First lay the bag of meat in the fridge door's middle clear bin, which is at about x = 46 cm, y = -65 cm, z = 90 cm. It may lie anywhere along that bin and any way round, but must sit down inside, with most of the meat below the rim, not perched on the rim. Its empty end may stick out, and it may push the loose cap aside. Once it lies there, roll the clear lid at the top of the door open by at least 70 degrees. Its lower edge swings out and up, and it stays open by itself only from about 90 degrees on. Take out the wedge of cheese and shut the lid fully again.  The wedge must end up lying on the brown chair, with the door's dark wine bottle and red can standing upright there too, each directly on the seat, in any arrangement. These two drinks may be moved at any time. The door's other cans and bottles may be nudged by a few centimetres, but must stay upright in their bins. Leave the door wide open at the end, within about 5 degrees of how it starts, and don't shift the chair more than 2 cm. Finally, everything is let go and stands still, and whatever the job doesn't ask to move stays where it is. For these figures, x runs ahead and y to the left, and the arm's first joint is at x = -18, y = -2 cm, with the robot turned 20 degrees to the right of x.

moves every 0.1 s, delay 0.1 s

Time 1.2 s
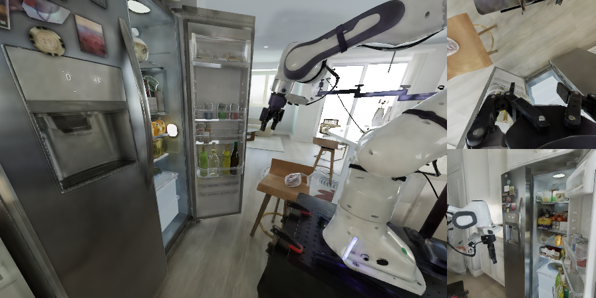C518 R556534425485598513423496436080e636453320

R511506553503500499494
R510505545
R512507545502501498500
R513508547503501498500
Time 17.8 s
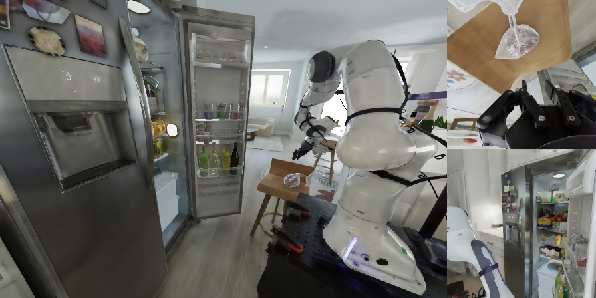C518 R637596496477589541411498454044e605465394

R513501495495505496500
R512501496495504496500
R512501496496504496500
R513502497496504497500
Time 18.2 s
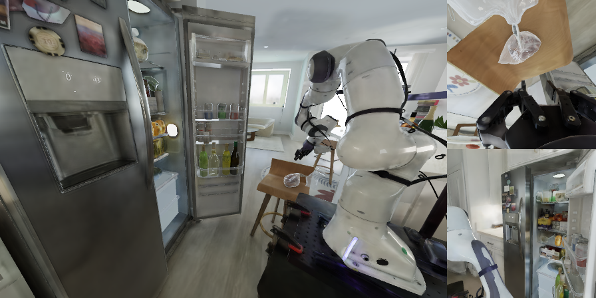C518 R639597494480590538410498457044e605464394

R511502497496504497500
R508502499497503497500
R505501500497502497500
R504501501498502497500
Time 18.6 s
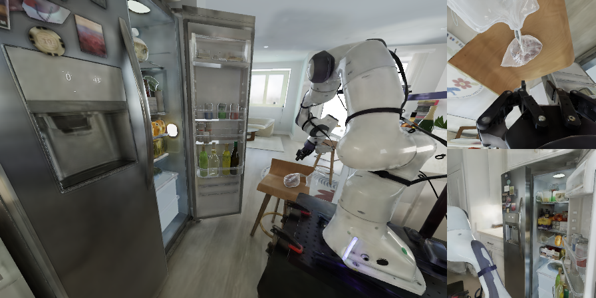C518 R641597493481591537409498458044e605464394

R504501501498502497500
R504502501498502498500
R504502501
R503502501
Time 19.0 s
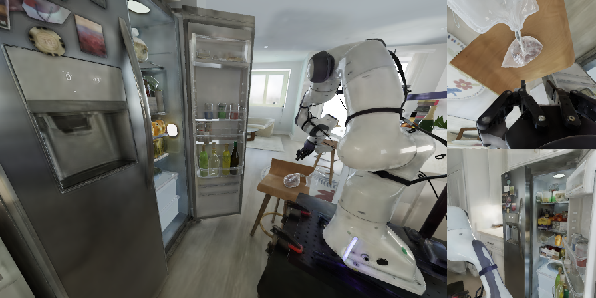C518 R642596493482591536409499459044e604464394

R503502501
R502503501
R501503501
R501502502
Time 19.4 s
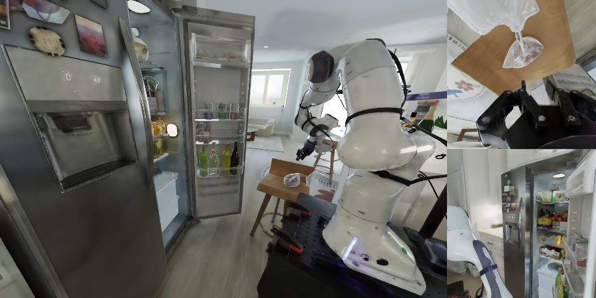C518 R642597493483592536408499460044e604464394

R501501502
R501500503
R500499503
R500499503
R500499503
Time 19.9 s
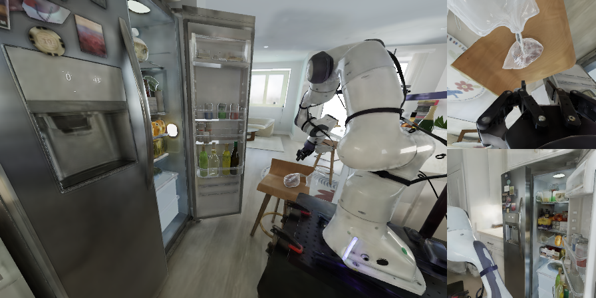C518 R642597493483592536408499460044e604465394

R500500502
hold
hold
hold
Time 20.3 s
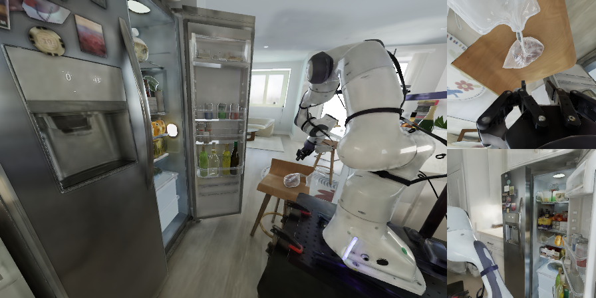C518 R642597493484592536408499460044e604465395

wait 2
R502508500506497503500
R504515499512494507500
R506523499518492510500
R508526498520490512500
R509525499522490512500
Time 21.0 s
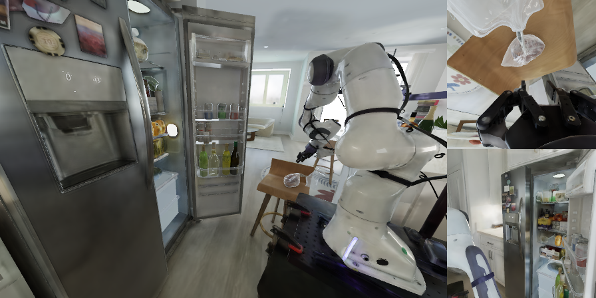C518 R643603492475586545411497455044e609468397

R507523502523490512500
R506522505524490511506
R505522506524490511506
R505523508523491510506
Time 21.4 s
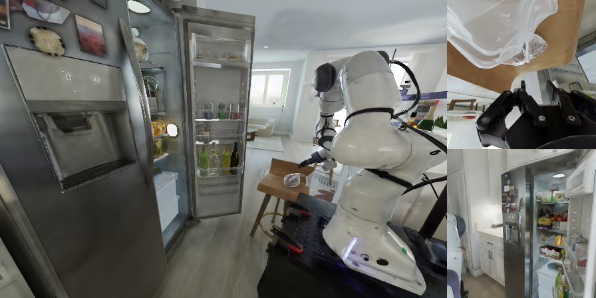C518 R645611490459571558416495446050e618474402

R505524509522492509500
R503526512518495506500
R500526514514497504500
R498518514510498502500
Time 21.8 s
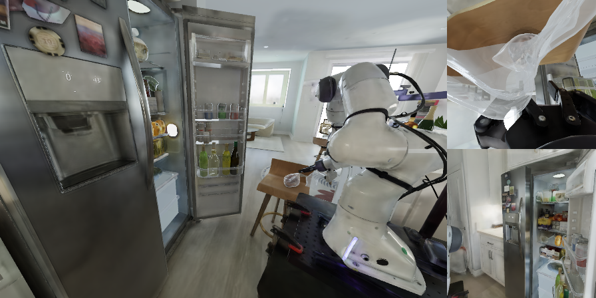C518 R647620490449558564420497440052e626482407

R497515515508499501500
R497511515506500500500
R498509514506500500500e499516509
R499508512506501500500e498514508
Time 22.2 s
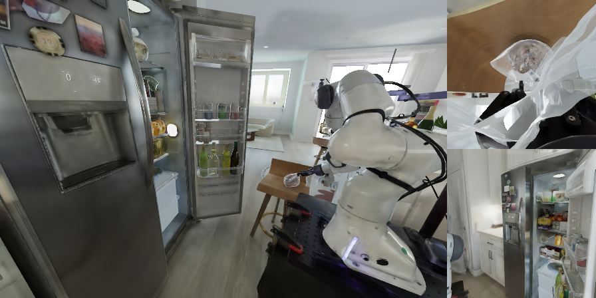C518 R645625492448556564421497439052e627489410

R500505510505501499500
R500505509505500499500
R500504509505500499500
R500504509505500499500
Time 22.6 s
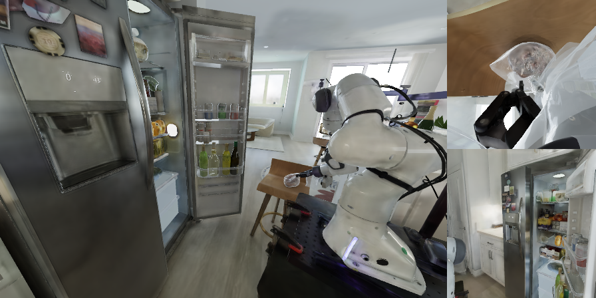C518 R644628494447555565421497438052e627492412

R499505509505501499500
R499504508505501499500e492509506
R499501507505501499500e492507505
R499501505504500499500
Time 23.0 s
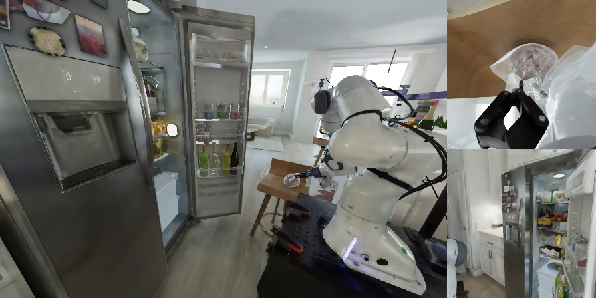C518 R644629495448555565421497439052e626493413

R499501505504500499500
R500501504504501499500
R500501504503501499500
R500501503
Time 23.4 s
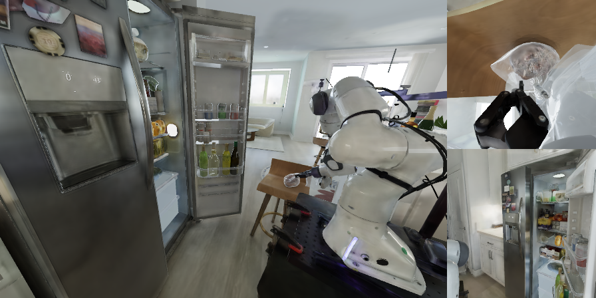C518 R644629495448554566421498439052e625494413

R499501502
R499501501
hold
hold
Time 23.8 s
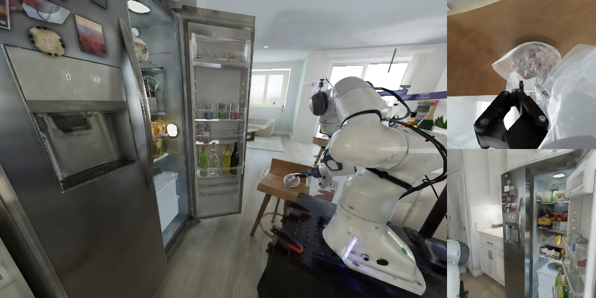C518 R644629496448553567421500439052e625494414

R499502500
R499502500501500500460
R499502500500500500460
R498502499500500500460
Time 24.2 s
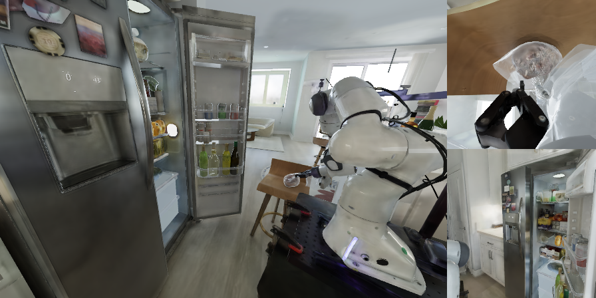C518 R645629496449553568420501439039e625494414

R498502499500499500461
R498502499500499500471
R498502498500499500480
R498502498499500500490
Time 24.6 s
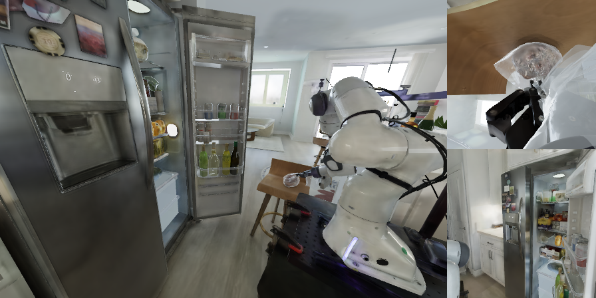C518 R644629496448552568421501439009e625494414

R500501499499500500491
R500501499499500500491
R500501499499500500491
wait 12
R498478499496502498491
R496455500492503495491
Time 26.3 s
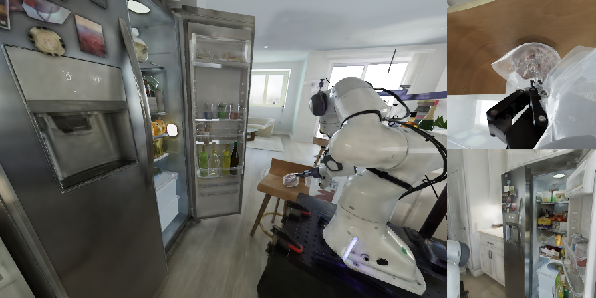C518 R644629496448553567421501439009e623493413

R489435500489504493491
R482416500489505492491
R483423500494505496491
R471423499495505497491
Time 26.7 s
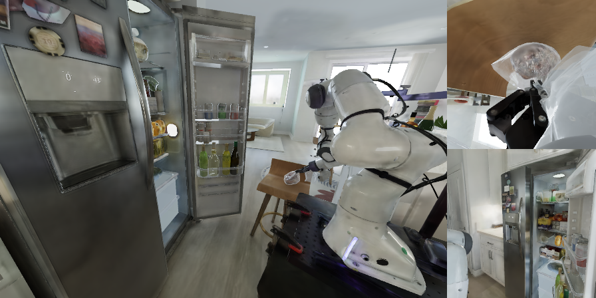C518 R641618499457567561419501441009e615483409

R463428496493504497491
R452430497491504496491
R461440497494503498491
R455439499494503498491
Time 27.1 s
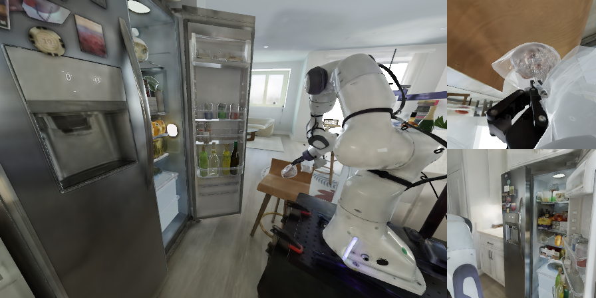C518 R630605500464576554418501443009e607472401

R453440498492503497491
R448437499490504496491
R441432501490504495491
R456444499494504498491
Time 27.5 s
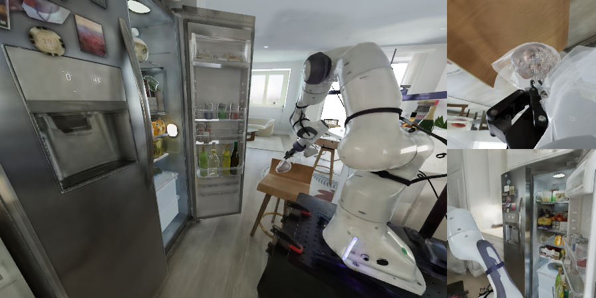C518 R615594502471584545417501444009e599465393

R457445498493504498491
R459446496491504497491
R455442498489505495491
R447438499490506496491
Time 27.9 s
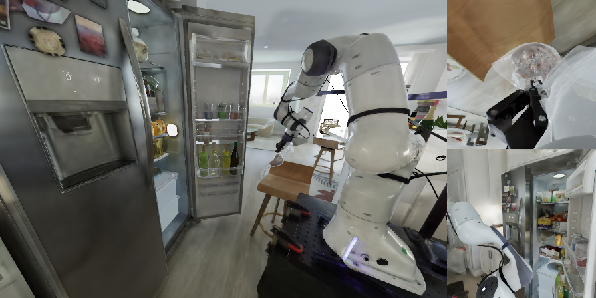C518 R600583503478591536416501446009e593460386

R442438500492507497491
R443441498493508498491
R447444496493509499491
R450446494495510500491
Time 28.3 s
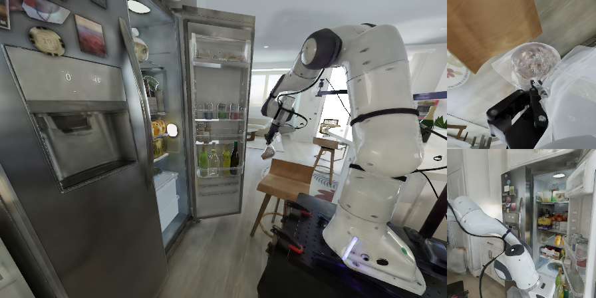C518 R580569504487594530413504450009e588457379

R452448493496511500491
R457452491498512501491
R462456489499512501491
R471462489500511502491
